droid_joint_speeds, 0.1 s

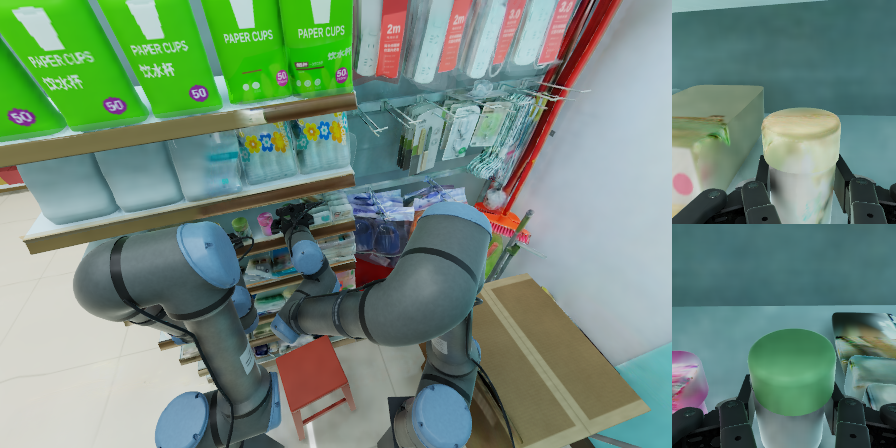R joints -31 -107 -122 21 53 16, 568 99 1136, 88 30 -36, 32 -95 -1, 46. L joints -75 -109 -148 71 102 -2, 502 335 1120, 88 46 -10, 46 -89 0, 43. Camera -101 -70 1786, 69 1 -72, -1 -100 -3

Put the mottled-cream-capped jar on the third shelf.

[0.07, -0.05, 0.03, -0.08, -0.11, 0.14, 0.93, 0.00, 0.00, 0.00, 0.00, 0.00, 0.00, 0.96]
